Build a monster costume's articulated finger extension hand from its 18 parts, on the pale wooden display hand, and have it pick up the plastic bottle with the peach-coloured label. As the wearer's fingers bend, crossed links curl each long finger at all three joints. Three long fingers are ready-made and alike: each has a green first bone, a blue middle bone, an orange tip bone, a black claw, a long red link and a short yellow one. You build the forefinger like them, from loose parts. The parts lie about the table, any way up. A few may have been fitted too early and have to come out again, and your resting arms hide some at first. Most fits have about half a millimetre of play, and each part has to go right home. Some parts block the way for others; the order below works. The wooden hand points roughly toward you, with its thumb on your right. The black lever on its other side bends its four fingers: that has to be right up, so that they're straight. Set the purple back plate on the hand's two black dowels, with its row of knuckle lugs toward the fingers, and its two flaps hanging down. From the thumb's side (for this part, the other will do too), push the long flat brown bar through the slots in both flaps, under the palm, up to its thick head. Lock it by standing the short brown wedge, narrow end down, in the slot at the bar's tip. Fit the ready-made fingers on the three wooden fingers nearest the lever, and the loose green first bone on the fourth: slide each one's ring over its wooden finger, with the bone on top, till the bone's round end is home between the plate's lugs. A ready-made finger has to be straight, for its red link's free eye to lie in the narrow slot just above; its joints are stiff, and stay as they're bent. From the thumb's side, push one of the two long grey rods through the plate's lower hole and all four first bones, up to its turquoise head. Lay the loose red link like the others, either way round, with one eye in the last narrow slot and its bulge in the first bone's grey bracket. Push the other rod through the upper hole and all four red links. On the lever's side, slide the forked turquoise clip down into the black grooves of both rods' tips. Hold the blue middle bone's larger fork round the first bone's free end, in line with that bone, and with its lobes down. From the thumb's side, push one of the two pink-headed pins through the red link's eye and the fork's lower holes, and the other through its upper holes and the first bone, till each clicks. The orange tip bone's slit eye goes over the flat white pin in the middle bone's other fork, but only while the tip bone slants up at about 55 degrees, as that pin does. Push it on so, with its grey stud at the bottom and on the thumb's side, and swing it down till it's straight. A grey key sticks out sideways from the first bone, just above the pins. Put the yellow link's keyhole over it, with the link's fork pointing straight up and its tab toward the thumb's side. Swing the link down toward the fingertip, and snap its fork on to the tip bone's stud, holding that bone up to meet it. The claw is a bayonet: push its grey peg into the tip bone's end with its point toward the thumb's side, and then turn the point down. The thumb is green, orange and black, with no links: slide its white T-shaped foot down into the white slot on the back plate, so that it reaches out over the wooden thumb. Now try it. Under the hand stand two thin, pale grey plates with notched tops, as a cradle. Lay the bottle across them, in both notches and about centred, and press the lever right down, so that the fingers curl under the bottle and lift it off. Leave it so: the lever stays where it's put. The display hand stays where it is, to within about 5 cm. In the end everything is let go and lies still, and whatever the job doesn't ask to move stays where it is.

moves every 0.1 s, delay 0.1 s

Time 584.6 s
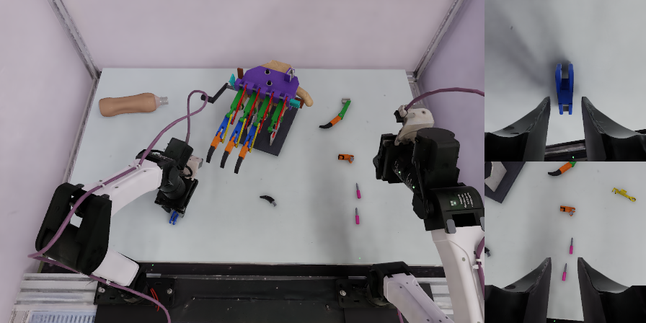C559 R572674354493557582600503506028 L447735347502599516593504464033

L504508509504500499500
L504506508503500499500
L503504507503501499500
L503501507503501498500
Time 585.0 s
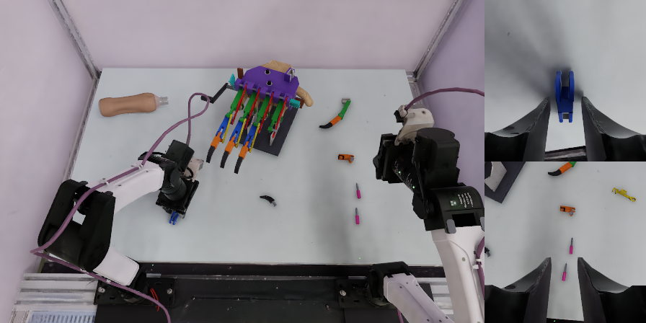C559 R572674354493557582600503506028 L447738348502599517593504465033

L503500507503501498500
L503500506503501499500
L503500506503501499500
L502500505
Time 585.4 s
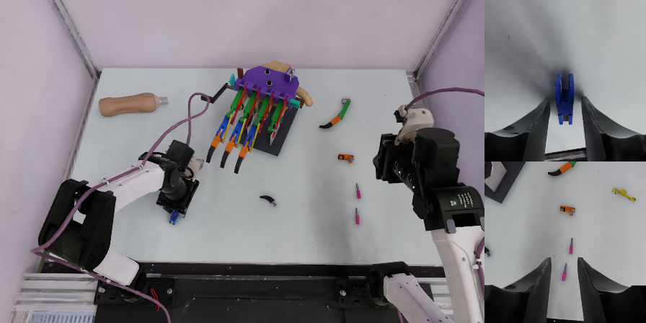C559 R572674354493557582600503506028 L447738348502598518593504465033

L502500503
L501500502
hold
hold
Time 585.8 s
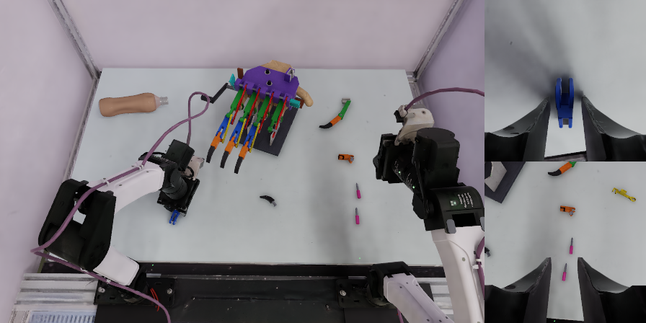C559 R572674354493557582600503506028 L448738349503598520593504465033

hold
L500501499
L500502500
L500502500
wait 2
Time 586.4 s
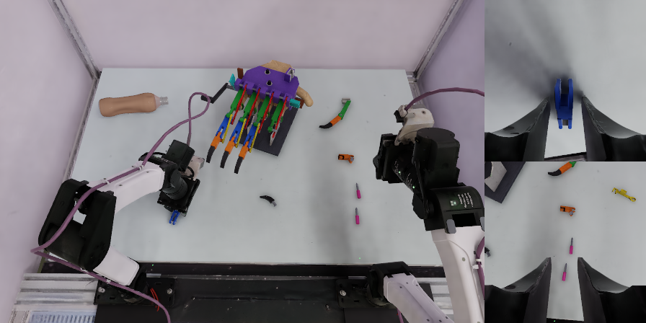C559 R572674354493557582600503506028 L448738349503598520593504464033

hold
L500503500
L500504500
L500503500
L499504500
L499503500499500500466
L499503500499500500466
L498503500500500500479
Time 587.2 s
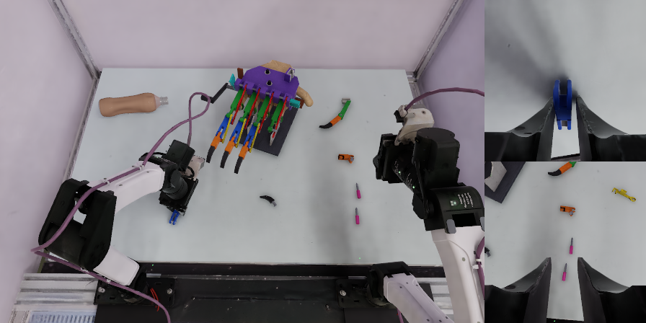C559 R572674354493557582600503506028 L448738350504598520593503464018

L498503499499499501485
L499503499499499501485
L499503499499499501485
L498503499
L498503499
L498503499
L498503499
L498503499
L498503499
L498503499
L498503499
L498492499
L498480499
L498472499
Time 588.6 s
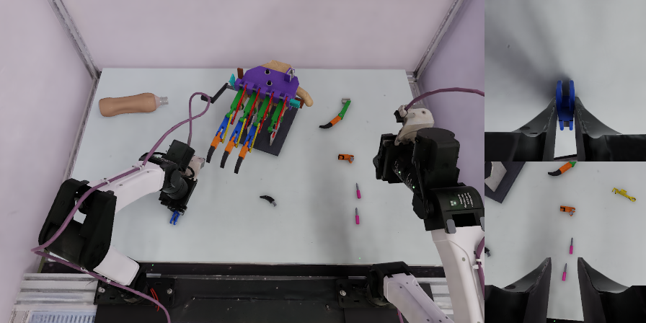C559 R572674354493557582600503506028 L448738350504598520593503464015

L499464500
L500469502
L499476500
L499484499
